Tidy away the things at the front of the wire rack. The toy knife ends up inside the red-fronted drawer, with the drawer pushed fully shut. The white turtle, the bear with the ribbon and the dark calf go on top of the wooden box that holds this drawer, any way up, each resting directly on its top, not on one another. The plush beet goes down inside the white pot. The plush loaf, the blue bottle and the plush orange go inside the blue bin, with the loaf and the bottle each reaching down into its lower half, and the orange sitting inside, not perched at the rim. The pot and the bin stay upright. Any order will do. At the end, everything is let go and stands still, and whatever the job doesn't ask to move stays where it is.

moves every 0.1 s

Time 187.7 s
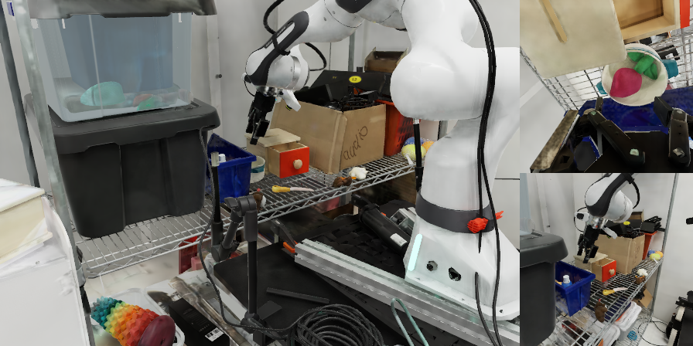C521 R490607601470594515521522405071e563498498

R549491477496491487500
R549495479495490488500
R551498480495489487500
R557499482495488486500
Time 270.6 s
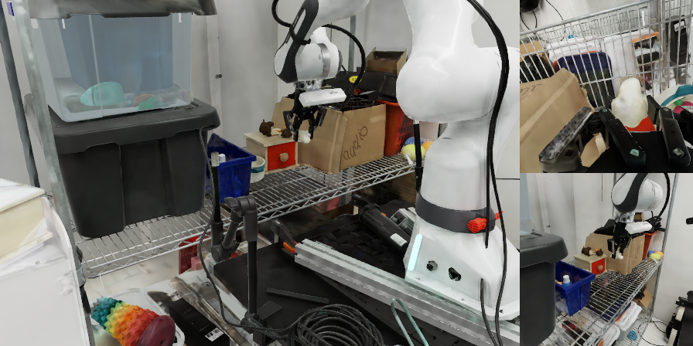C521 R529604591497599517408504461049e559478484

R474484518500501497490
R473485522500501497490
R468485527501500497490
R475491524500501497490
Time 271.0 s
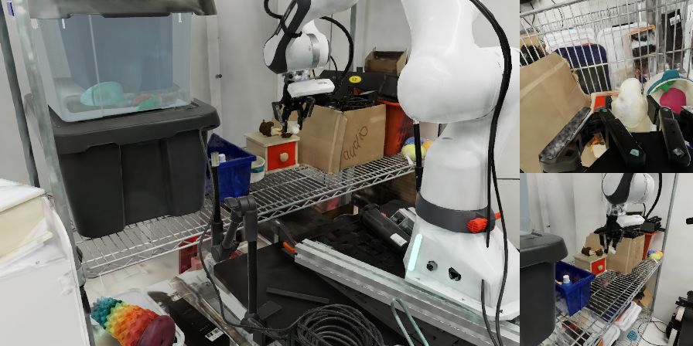C521 R520597595497598518409504460049e556479484

R473496528500501497490
R471499533501500497490
R467499539501500497490
R474502532501501497490
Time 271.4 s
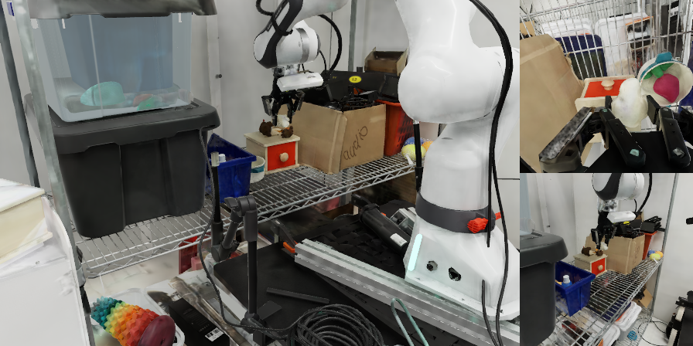C521 R513594601496598520409505458049e554483486

R473508535500501497490
R473513539500501497490
R475515538499502497490
R478525536499502497490
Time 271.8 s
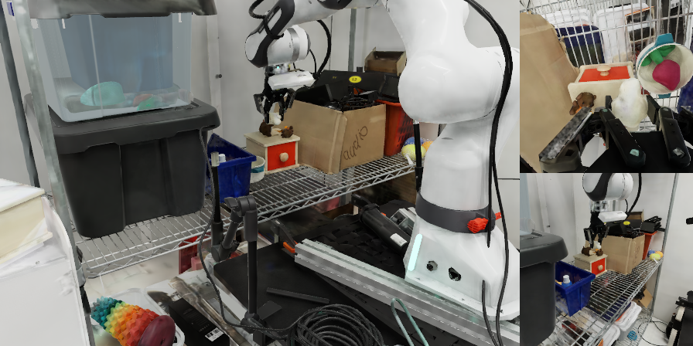C521 R507594609497598520410506458049e551492490

R482532531499502497490
R485535528
R489534523
R492529519
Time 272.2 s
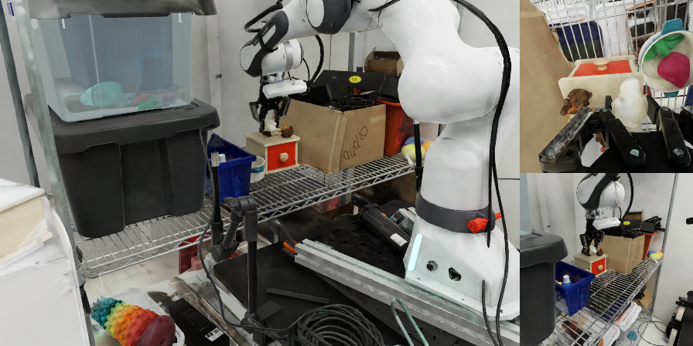C521 R504602614498598520410507458049e548503495

R494524516
R495519513
R495516510
R495515509
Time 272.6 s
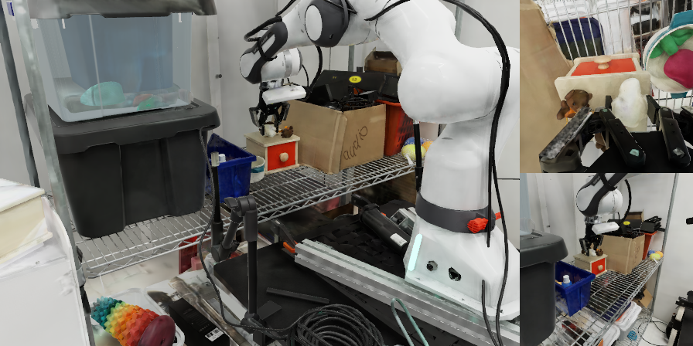C521 R503607617498598521410507458049e548509497

R495515507
R494516507
R494515506
R495512504
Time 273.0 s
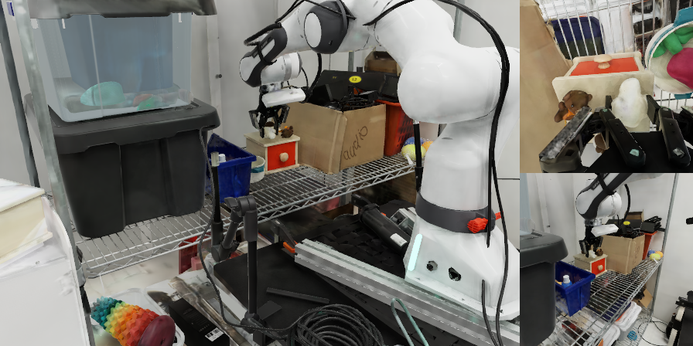C521 R503609618498598521410507458049e548512498

R495509503
R495507502
R495506502
R495506502
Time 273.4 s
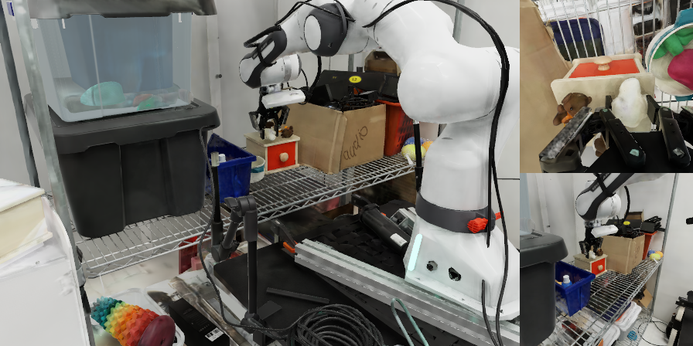C521 R504611618499598519409507458049e548513498

R494504504
R494499506
R500500500500500500490
hold
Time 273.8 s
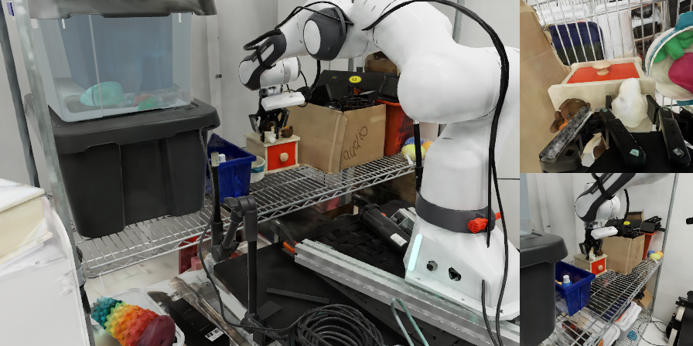C521 R504612617500598518409507459049e548515499

hold
hold
R500500500500500500523
R500499500500500500523
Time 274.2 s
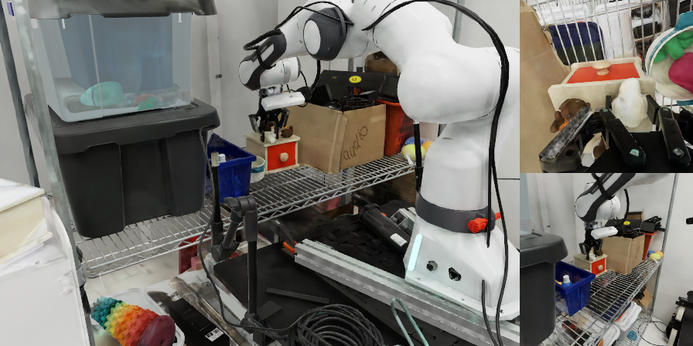C521 R504613617500598518409507459052e548515499

R500499500500500500523
R499498500500500500516
R498484497501500500507
R498471494
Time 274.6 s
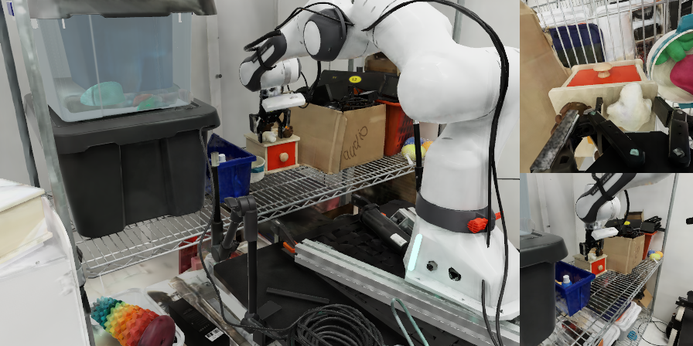C521 R504613617500598517409507459072e548515498

R499456488
R501444481
R504435468501500502500
R507432457502499504500
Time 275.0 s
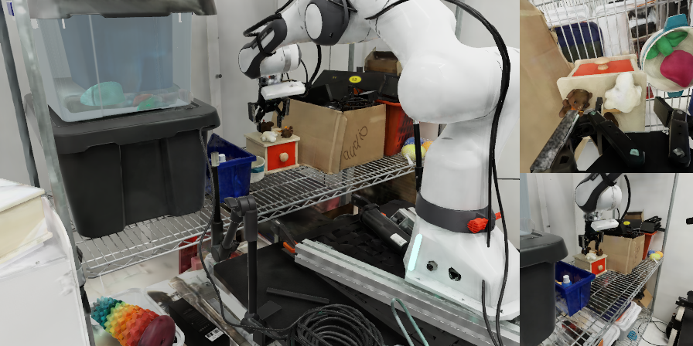C521 R503601615499598519409507459071e548505495

R510433447503499506500
R511435440505499509500
R508453447503499507500
R508455443503498508500
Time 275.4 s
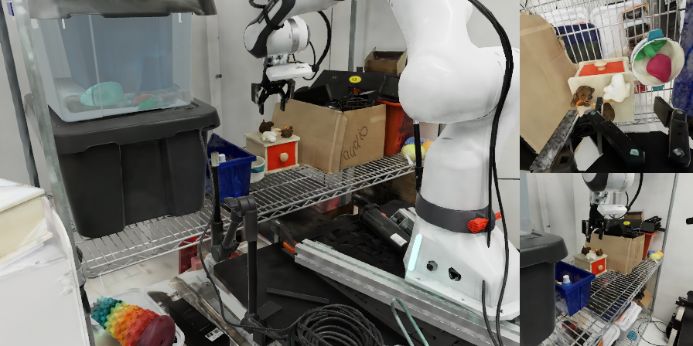C521 R506586605494597522409504460071e552484486

R506453443504498510500
R506446441505498510500
R507439439505497509500
R506451451504497507500
